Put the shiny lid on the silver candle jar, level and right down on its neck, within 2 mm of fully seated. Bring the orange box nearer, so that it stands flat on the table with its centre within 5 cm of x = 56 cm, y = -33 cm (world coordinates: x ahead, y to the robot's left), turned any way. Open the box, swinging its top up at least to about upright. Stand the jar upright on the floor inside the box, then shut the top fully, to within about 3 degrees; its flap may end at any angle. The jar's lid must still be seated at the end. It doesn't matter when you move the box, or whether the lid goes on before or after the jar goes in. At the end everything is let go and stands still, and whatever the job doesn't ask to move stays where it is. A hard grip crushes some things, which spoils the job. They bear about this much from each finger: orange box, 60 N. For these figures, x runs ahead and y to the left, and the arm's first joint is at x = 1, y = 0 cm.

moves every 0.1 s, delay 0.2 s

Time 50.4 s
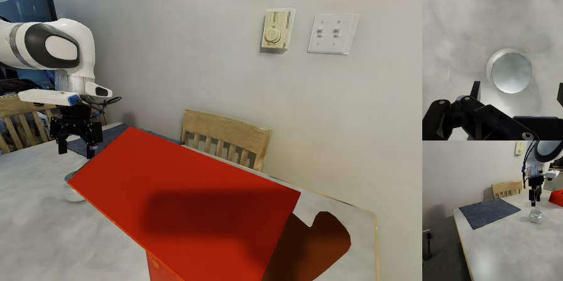C524 R407577382493596474403500525088e377452301

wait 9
R499509495
R498519491
R498532488
R498542488
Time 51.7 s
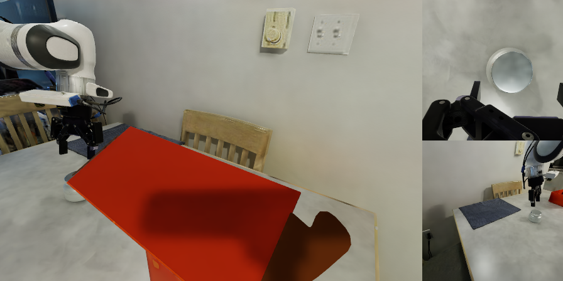C524 R407577383493596474403500526088e377453302

R500538493
R500537497
R501533502
R502526504
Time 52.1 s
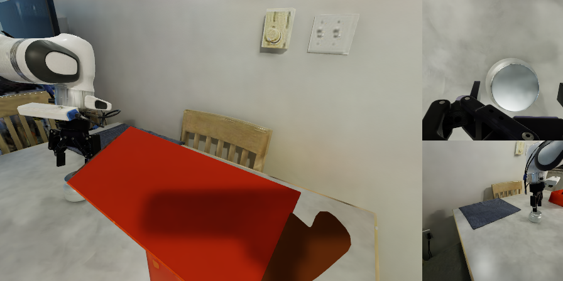C524 R406586378493596472403500526088e378454303

R502525504
R502524505
R502523505
R502521505
